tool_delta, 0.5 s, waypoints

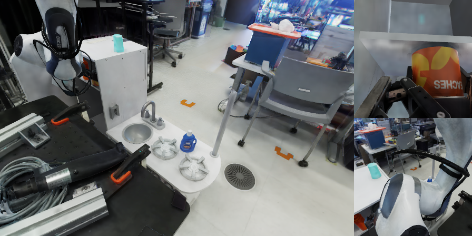R -342 427 821, 41 61 68, -85 -1 52, 63. Camera 675, 6 61 79, 99 -10 0

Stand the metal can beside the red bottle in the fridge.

R502498503502500500460
